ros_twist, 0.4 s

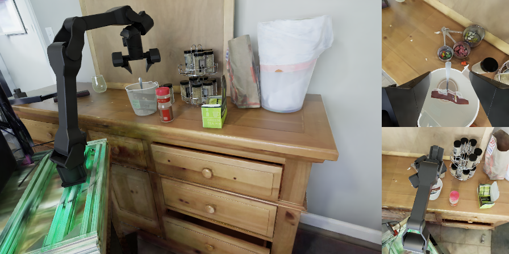R 270 338 178, 2 55 -83, 100 -5 -1, 60. Camera 221 -600 344, 24 86 -45, 95 -30 -8

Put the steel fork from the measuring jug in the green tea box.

twist: {linear: {x: -0.002, y: 0.046, z: -0.066}, angular: {x: 0.00, y: -0.01, z: -0.01}}
gripper: {position: 0.033}
